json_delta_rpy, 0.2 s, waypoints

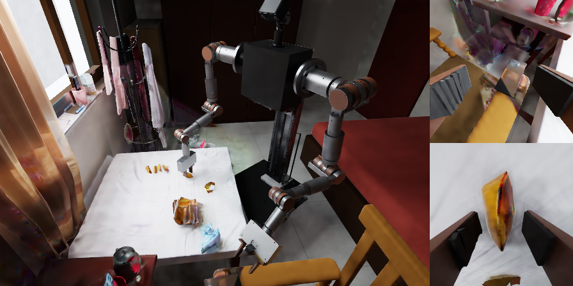R 460 -303 28, 0 1 -100, -95 -30 0, 47. L 665 458 218, 74 0 -67, 0 -100 0, 72. Base. Camera 1053 773 1111, -50 -65 -56, -79 61 0

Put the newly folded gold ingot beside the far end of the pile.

{"right": {"position": {"x": -0.4, "y": 0.0, "z": -3.0}, "rotation": {"roll": 0.0, "pitch": 0.0, "yaw": -0.1}, "grip": 0.63}, "left": {"rotation": {"roll": 0.0, "pitch": -0.1, "yaw": 0.0}}, "base": {"forward": -0.1, "left": 0.0, "turn_left": 0.0}}
